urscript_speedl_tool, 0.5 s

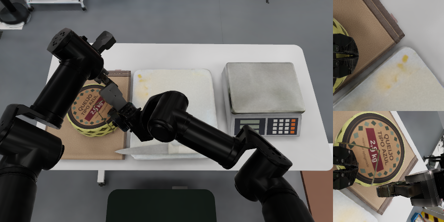R -187 756 307, -49 73 48, 70 0 71, 0. L -203 790 415, 28 96 4, 75 -19 -64, 0. Camera 866, 1 93 37, 100 -1 0

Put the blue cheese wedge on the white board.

speedl(in_tool([-0.006, 0.000, 0.003, -0.02, 0.01, 0.01]), a=5) # right
rq_move(255) # right
speedl(in_tool([-0.044, -0.018, -0.016, 0.00, 0.00, 0.00]), a=5) # left
rq_move(255) # left
